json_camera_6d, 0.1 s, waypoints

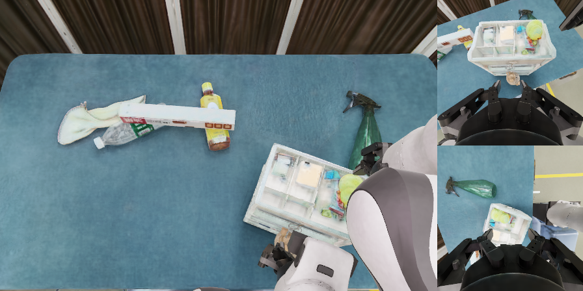R 257 93 560, -2 37 93, -6 93 -37, 85. L 143 207 590, 14 -4 99, 93 36 -12, 47. Camera 863, 1 -37 -93
{"right": {"position": [0.257, 0.093, 0.560], "rotation": [0.998, 0.060, -0.002, -0.057, 0.927, -0.372], "gripper": 0.085}, "left": {"position": [0.143, 0.207, 0.590], "rotation": [0.346, -0.934, -0.091, 0.927, 0.355, -0.119], "gripper": 0.047}}

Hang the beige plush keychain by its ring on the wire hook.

{"right": {"position": [0.257, 0.093, 0.560], "rotation": [0.998, 0.060, -0.002, -0.057, 0.927, -0.372], "gripper": 0.085}, "left": {"position": [0.142, 0.209, 0.587], "rotation": [0.345, -0.935, -0.086, 0.927, 0.354, -0.125], "gripper": 0.047}}
